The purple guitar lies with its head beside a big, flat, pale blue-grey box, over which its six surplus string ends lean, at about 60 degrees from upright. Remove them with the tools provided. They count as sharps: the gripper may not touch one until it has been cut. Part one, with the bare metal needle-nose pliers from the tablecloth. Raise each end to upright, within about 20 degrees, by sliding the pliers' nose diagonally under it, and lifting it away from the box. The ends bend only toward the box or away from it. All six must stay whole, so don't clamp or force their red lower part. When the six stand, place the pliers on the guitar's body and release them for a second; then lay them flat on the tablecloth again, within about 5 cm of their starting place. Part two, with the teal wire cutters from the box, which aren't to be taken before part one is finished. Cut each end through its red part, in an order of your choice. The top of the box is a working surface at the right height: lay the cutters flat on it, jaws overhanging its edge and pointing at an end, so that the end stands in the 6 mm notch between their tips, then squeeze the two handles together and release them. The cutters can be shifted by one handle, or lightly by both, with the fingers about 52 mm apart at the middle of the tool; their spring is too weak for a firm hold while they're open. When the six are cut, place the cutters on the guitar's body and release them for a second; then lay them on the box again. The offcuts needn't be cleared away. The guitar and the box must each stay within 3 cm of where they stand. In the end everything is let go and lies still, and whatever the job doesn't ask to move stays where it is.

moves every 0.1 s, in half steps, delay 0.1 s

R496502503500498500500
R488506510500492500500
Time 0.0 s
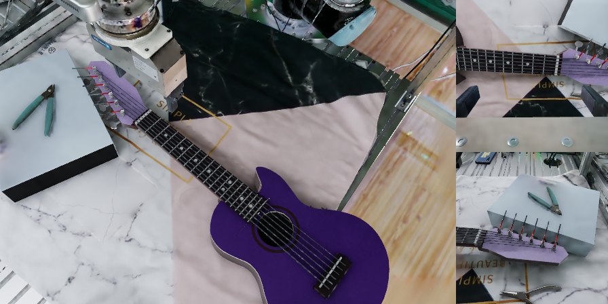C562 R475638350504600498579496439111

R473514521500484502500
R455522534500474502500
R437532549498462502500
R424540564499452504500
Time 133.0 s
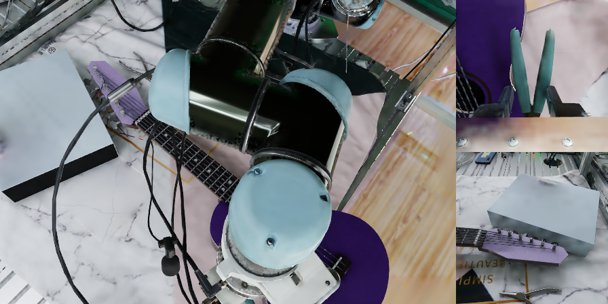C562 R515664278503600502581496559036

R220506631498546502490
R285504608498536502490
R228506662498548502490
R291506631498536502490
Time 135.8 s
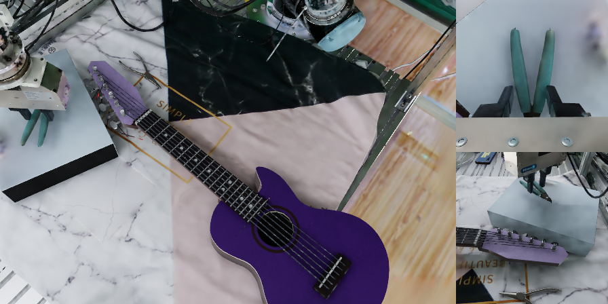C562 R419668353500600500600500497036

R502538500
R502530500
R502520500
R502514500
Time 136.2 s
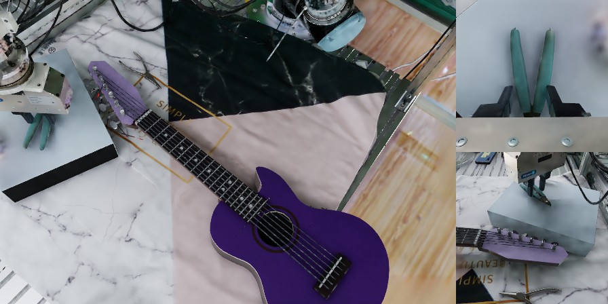C562 R419671353499600500600501497036

R502510500
R502508500
R502508500
R502506500
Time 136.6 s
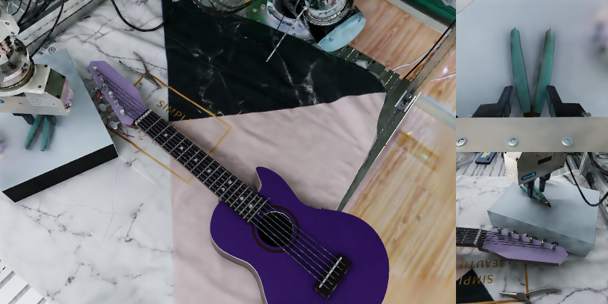C562 R419672353500600500600500497036

hold
hold
hold
hold
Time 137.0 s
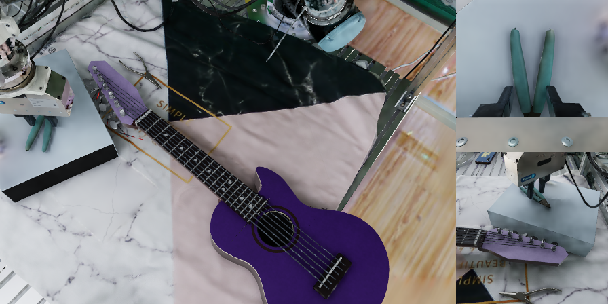C562 R419673353500600501600500497036

hold
R500498500500500500540
R500498500500500500540
R500498500500500500540
R500498500500500500524
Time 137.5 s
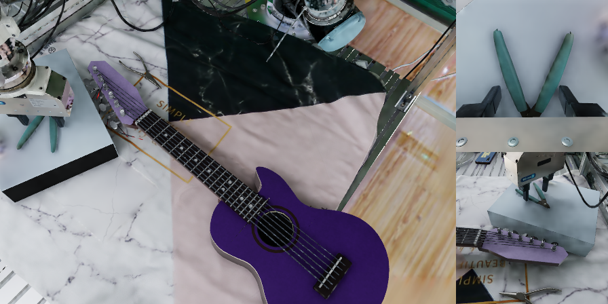C562 R419673353500600501600500497070

R500498500500500500511
hold
hold
hold
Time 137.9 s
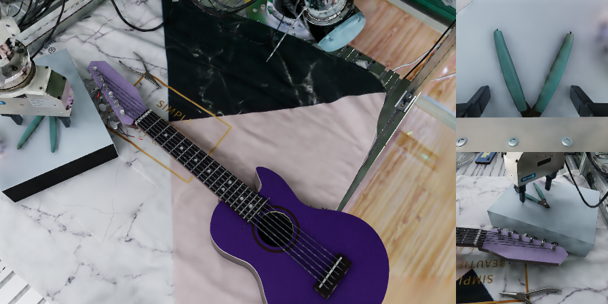C562 R419673353500600501600500497087

hold
R500472500
R500444500
R500398500
R500358500
R500378500
R500410500
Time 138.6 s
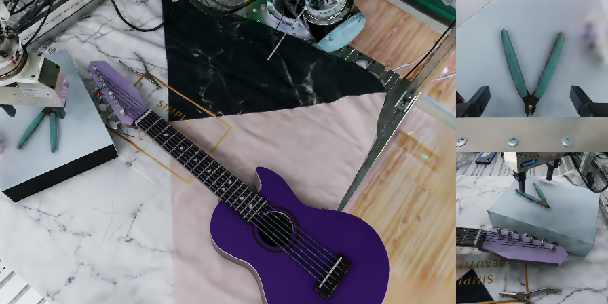C562 R419663353500600501600500497087

R500446502
R500472500
R500488500
hold
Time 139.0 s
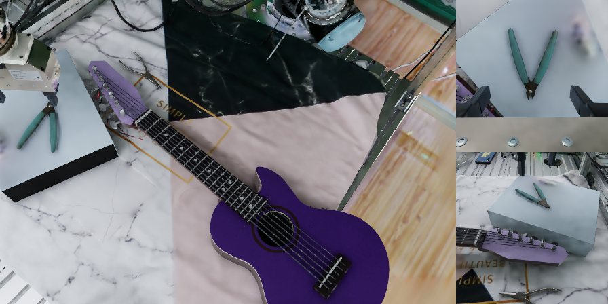C562 R419653353500600501600500497087

R500506500
R500510500
R500510500
R500510500
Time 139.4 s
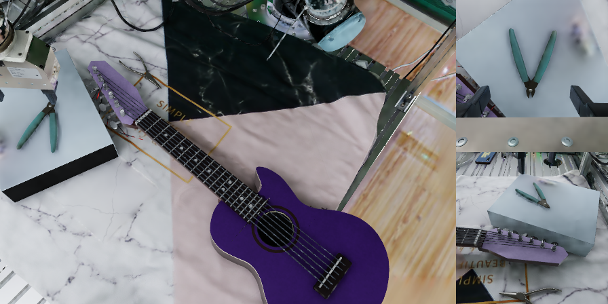C562 R419652353500600501600500497087

R500508500
R500504500
hold
hold
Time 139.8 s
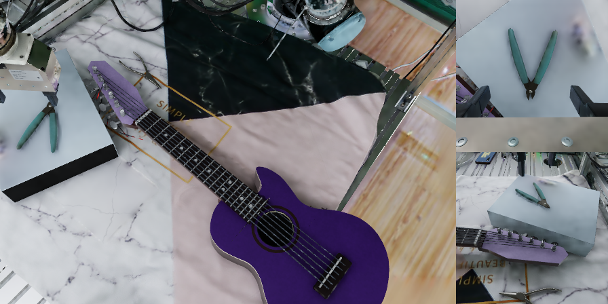C562 R419654353500600501600500497087

hold
hold
hold
hold
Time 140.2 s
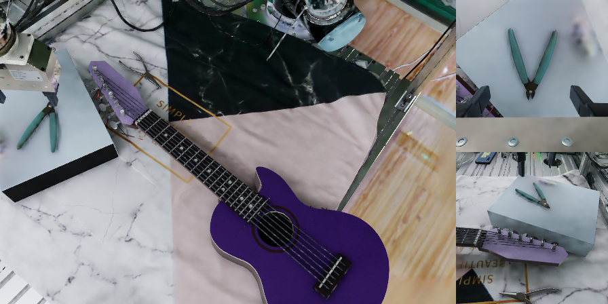C562 R419654353500600501600500497087

hold
hold
hold
hold
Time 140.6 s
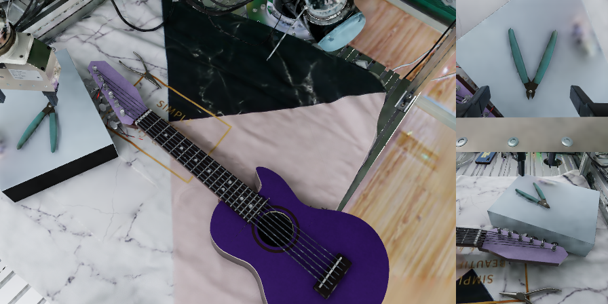C562 R419653353500600501600500497087

hold
hold
hold
hold
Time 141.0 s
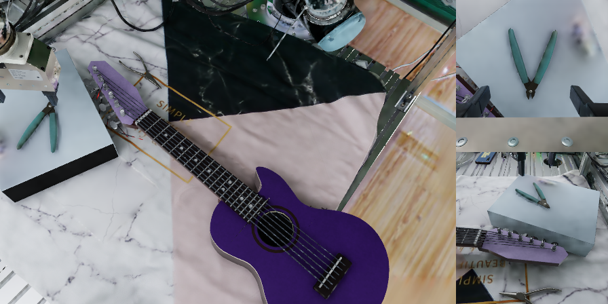C562 R419653353500600501600500497087

done
